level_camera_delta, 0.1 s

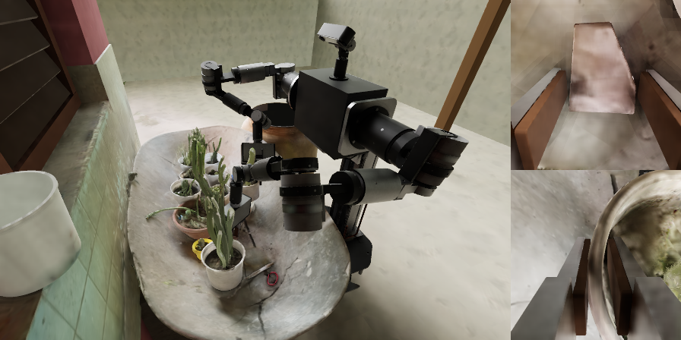R 14 635 837, 2 71 -70, -99 -10 -13, 9. L -88 768 660, -10 99 -4, 57 9 82, 38. Camera 791, 0 56 83, 100 0 0

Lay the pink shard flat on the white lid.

R500500500500500500491 L501500500500500500492
